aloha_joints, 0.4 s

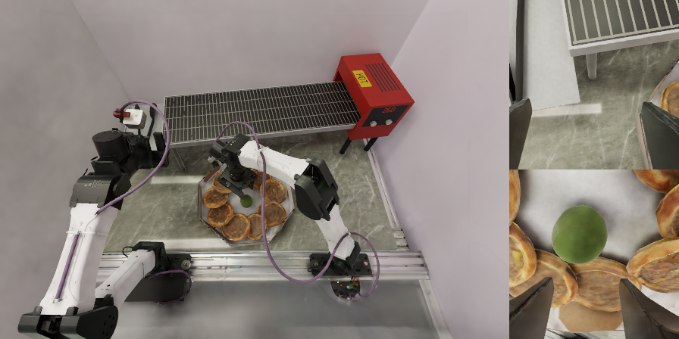R joints 53 126 110 -71 0 1, 243 21 93, 3 4 -100, 79 -61 0, 50. L joints -2 50 59 -35 0 0, 286 296 291, 89 -3 -45, -3 -100 0, 81. Camera -121 -3 856, 51 -1 -86, -1 -100 1
[-0.033, 0.871, 1.026, -0.613, 0.005, 0.008, 0.95, 0.922, 2.197, 1.928, -1.242, 0.002, 0.012, 0.58]

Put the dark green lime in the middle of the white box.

[-0.033, 0.871, 1.026, -0.613, 0.005, 0.008, 0.95, 0.809, 1.896, 1.762, -1.337, -0.010, -0.025, 0.58]
